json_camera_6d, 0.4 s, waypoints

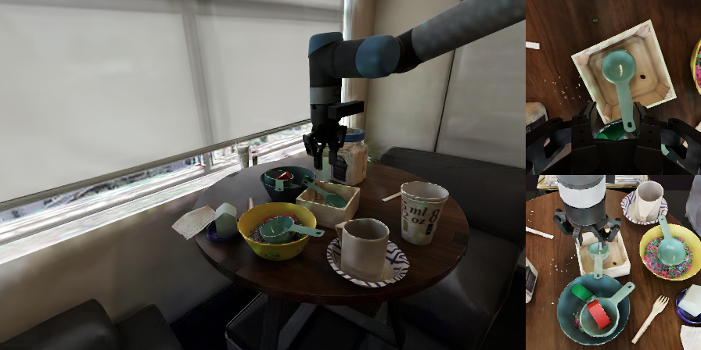R 168 -37 711, 10 91 40, -84 29 -47, 42. Camera 393, -7 -92 -38
{"arm": {"position": [0.168, -0.037, 0.711], "rotation": [0.540, 0.286, -0.791, -0.836, 0.291, -0.465], "gripper": 0.042}}

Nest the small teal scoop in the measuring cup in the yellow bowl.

{"arm": {"position": [0.153, -0.019, 0.716], "rotation": [0.703, 0.221, -0.676, -0.707, 0.317, -0.632], "gripper": 0.044}}
